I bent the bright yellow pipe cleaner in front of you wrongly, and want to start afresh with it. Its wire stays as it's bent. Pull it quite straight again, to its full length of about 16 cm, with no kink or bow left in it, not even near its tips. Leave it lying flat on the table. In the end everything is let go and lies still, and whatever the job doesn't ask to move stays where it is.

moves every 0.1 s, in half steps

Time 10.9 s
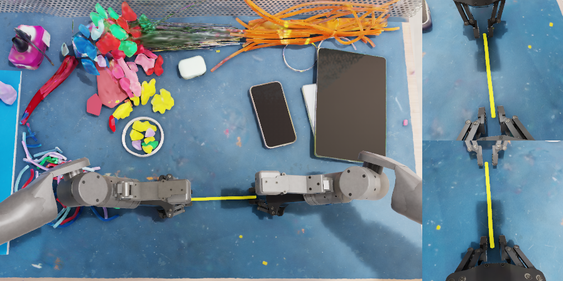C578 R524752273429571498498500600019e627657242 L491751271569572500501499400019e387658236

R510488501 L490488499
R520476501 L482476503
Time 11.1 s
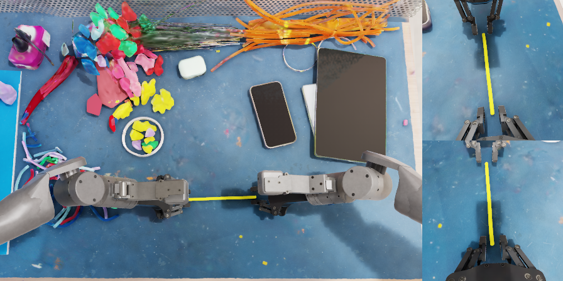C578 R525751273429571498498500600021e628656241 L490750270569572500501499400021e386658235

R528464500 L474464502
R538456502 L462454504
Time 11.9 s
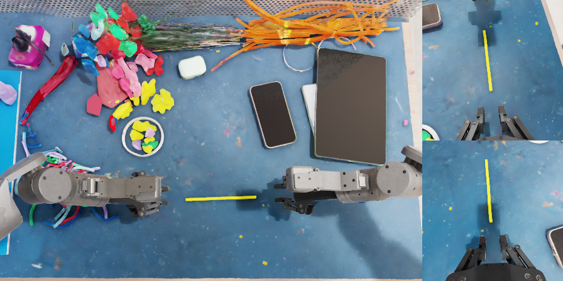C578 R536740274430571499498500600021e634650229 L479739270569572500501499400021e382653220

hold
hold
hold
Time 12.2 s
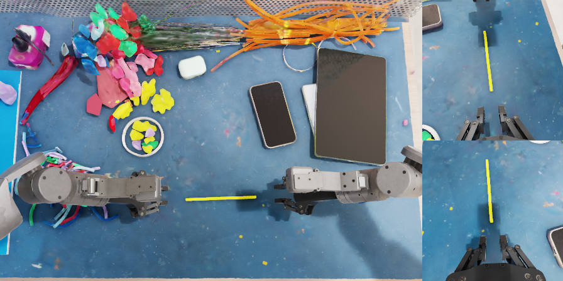C578 R536740273430571498498500600021e634650229 L479739271569572500501499400021e382653220

hold
hold
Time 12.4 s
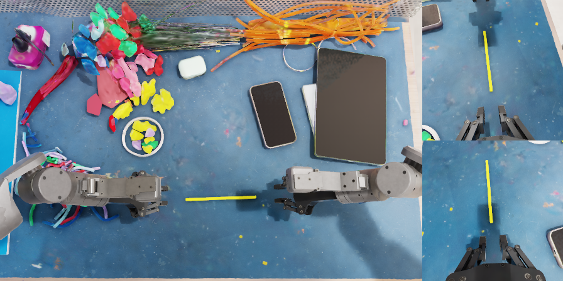C578 R536740273430571499498500600021e634650229 L479739270569572500501499400021e382653220

hold
hold
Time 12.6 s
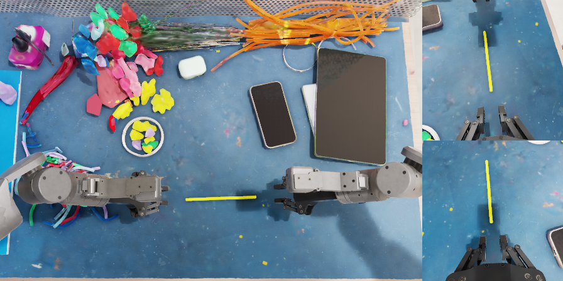C578 R536740273430571499498500600021e634650229 L479739270569572500501499400021e382653220

hold
hold
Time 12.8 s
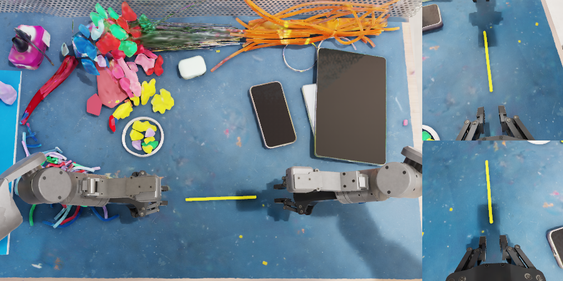C578 R536740273430571499498500600021e634650229 L479739270569572500501499400021e382653220

hold
hold
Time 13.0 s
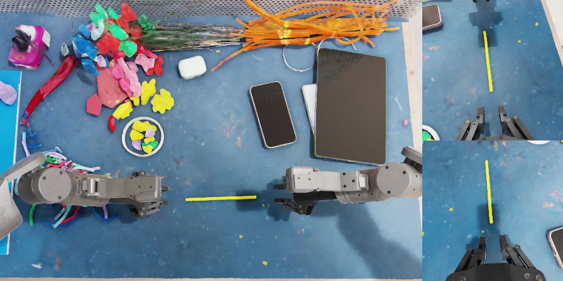C578 R536740273430571499498500600021e634650229 L479739271569572500501499400021e382653220

hold
hold
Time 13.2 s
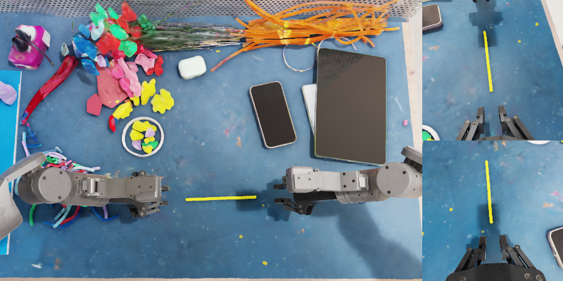C578 R536740273429571499498500600021e634650229 L479739271569572500501499400021e382653220

hold
hold
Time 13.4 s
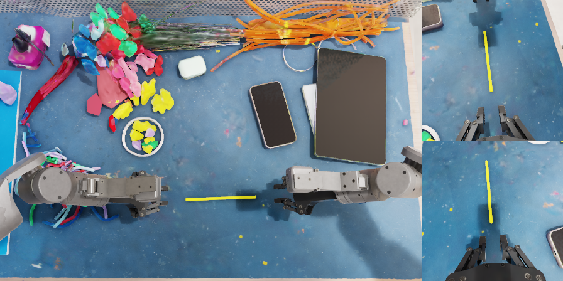C578 R536740273429571499498500600021e634650229 L479739271569572500501499400021e382653220

hold
hold
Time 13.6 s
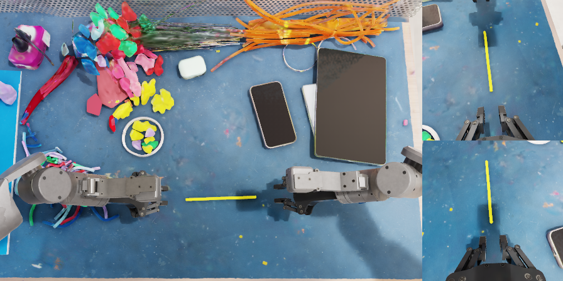C578 R536740273429571499498500600021e634650229 L479739271569572500501499400021e382653220

done
